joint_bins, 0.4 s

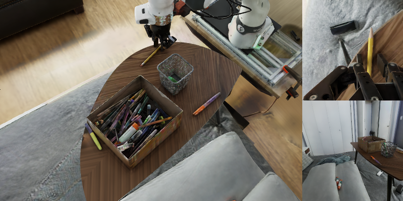R joints 44 -27 -61 -146 -30 130 -4, 408 -127 13, -1 1 -100, -16 99 1, 31. Camera 961 436 1075, -31 -34 -89, -75 66 1

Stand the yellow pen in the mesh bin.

127 126 130 128 127 125 128 0
